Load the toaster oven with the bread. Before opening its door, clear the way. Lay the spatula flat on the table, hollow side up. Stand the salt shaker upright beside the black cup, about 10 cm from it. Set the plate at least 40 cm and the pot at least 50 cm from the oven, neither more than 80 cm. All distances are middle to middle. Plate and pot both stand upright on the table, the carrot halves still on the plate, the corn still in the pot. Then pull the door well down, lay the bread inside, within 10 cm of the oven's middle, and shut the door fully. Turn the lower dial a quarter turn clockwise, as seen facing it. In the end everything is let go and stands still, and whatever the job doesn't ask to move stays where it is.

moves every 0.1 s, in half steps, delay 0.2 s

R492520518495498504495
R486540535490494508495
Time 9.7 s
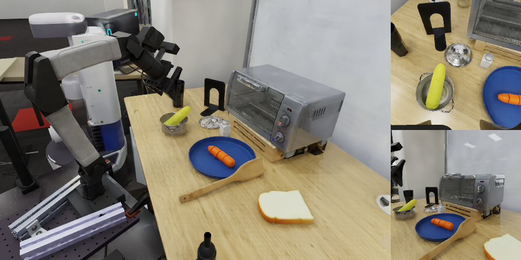C531 R472588457549571551573499431073

R472576568481490518484
R466612592471490526492
R464636603464490529482
R461640600462492529495
R467620587466494524485
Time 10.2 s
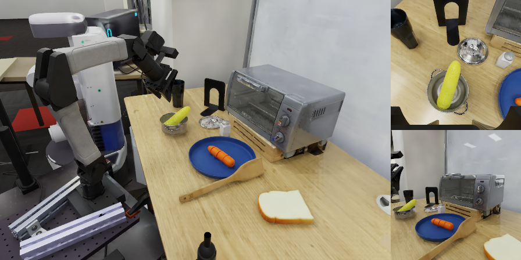C531 R467597468539578549578500438050

R471602575471496520500
R476580550476498516491
R480566527477500513500
R485548506483502511500
R488536492484502508500
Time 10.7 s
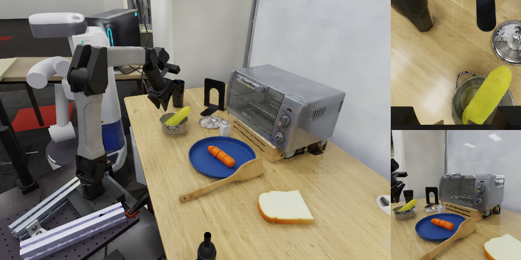C531 R461616487525589539583501444033

R487532483484502508500
R487532483484502508500
R487532483484502508500
R487534483483502506500
R490532485485502506500
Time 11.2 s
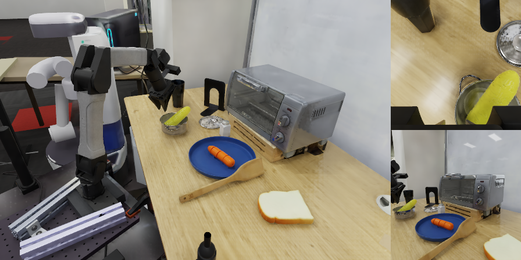C531 R461617489524589538583502444031

R491522488489500504500
R496510491494500502500
R500502496
hold
hold
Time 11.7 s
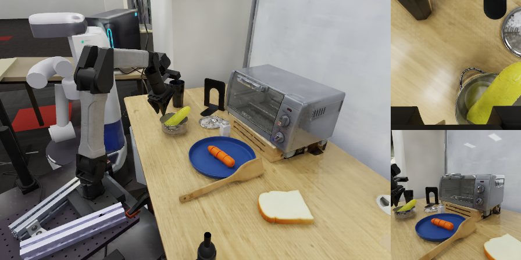C531 R459621487521592532583501444031

hold
R507516508
R512534515
R514550520
R518560525
R517556523
R517550521
R515534516
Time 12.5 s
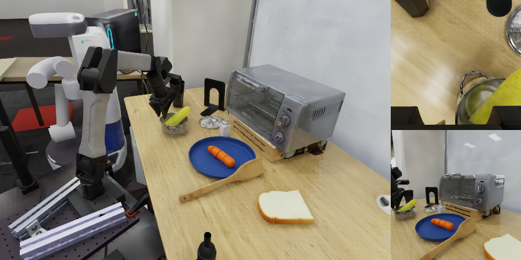C531 R460627488520593530583500444031

R513524512505500496500
R509518507
R508516505
R508516503
R507516502
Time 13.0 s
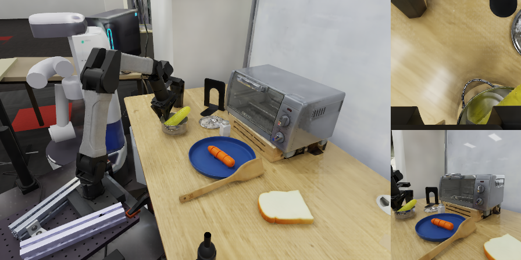C531 R461630490521593531583500444031

R505514502502500499470
R505508502502500499470
R503502503502500499482
hold
hold
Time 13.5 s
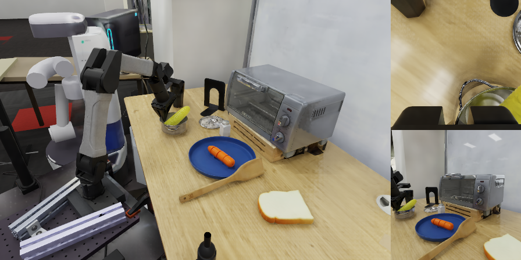C531 R461632490522592532582500443004

hold
R501480502
R500458500
R500440500
R500422500
R500432500
R497452493
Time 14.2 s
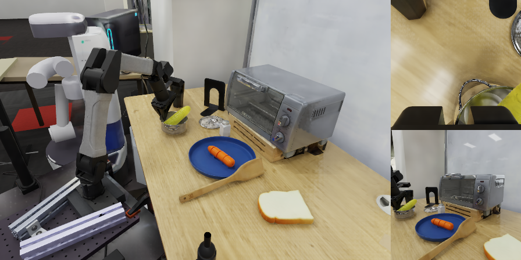C531 R461629491522592532582500443004

R492472486
R492476484495498504496
R495474487
R496474491
R498474494
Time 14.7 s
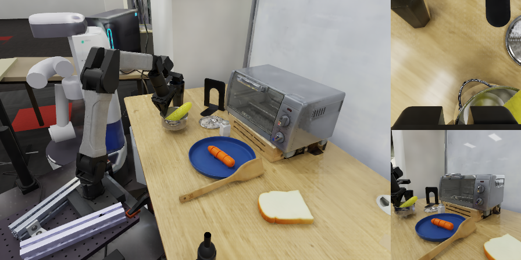C531 R462625492522592533582500443004

R499480496
R499488496
R499494496
R499492498
R501492502
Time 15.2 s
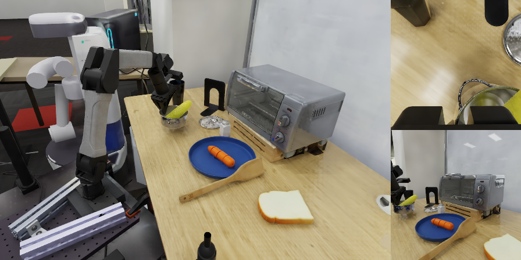C531 R462623490521593531583500444004

R501492504
R501492504
R500492504
R500492504
R500492504
R501494504
R501494504
R501494502
R501494502
R501496502
R501496502
R501496502
R501496502
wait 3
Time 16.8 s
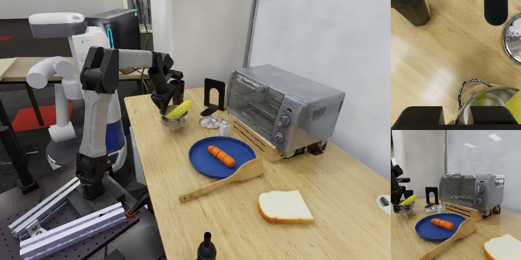C531 R461622490521593531583500444004

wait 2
R479502517499492498496
R458504531499484498496
R423504557499470498496
R391506580500456500496
R377512592498450501496
R373532587492448501496
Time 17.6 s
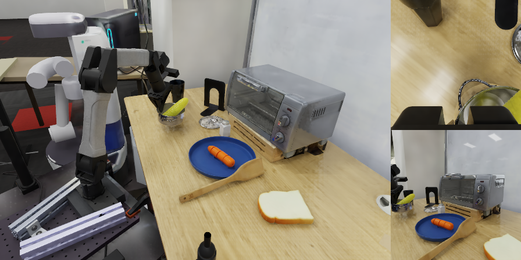C531 R456620495520592535587500450004

R392556565484456502496
R409568543480462503496
R441576518478476504496
R465578505479484501496
R483582494481492501496
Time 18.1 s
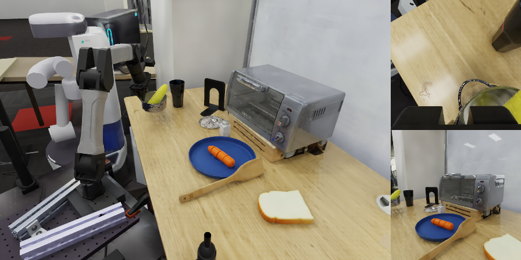C531 R434618513510589545598501478004

R489586493483494500496
R491594493484496502496
R490598491484496502496
R491588493484496502496
R492576495485496501496
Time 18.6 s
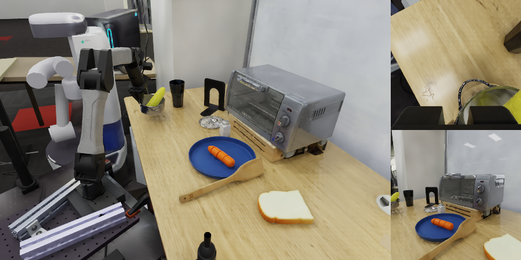C531 R432622513508590544598500482004

R492568497485496501496
R491566493485496501496
R490564491484498502528
R489564489484498502528
R489558489484498502524
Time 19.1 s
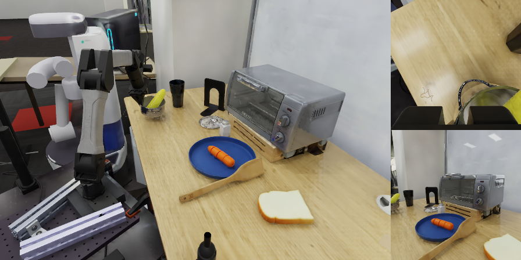C531 R432624514508589544598500482006

R491552486485498501500
R491552486485498501500
R491552486485498501500
R491552486485498501500
R491548486485498501500
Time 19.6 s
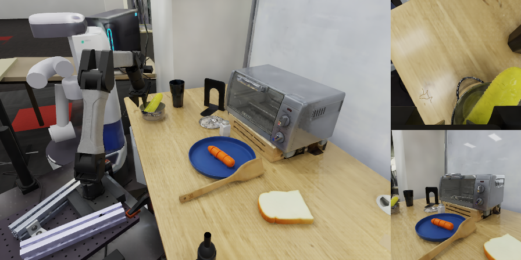C531 R432626514508590544598500482032

R493536488488498502500
R496516491494500500500
R499498496
R499492498
R499492498
